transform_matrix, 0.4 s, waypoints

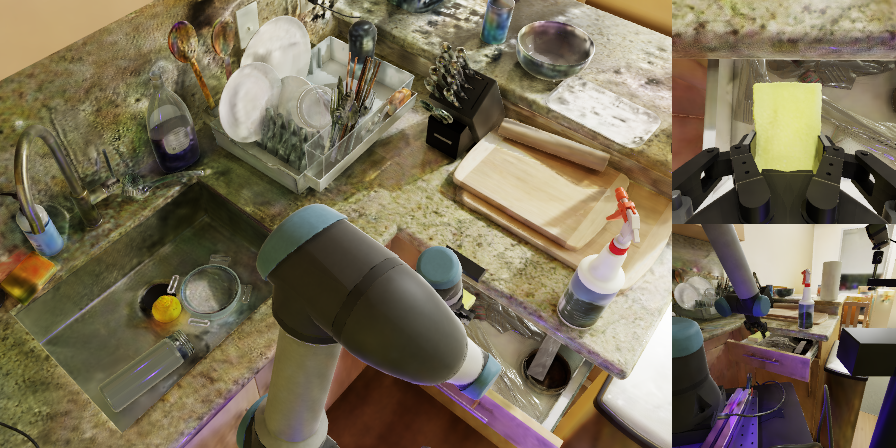R 450 -183 131, 28 -20 -94, -58 -81 0, 56. Camera -217 -4 1247, 62 6 -78, 10 -100 0
matrix: 0.765 -0.582 0.276 0.450 -0.548 -0.813 -0.196 -0.183 0.338 -0.001 -0.941 0.131; gripper: 0.056

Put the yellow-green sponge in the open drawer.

matrix: 0.765 -0.581 0.277 0.456 -0.547 -0.814 -0.196 -0.186 0.340 -0.002 -0.940 0.107; gripper: 0.016
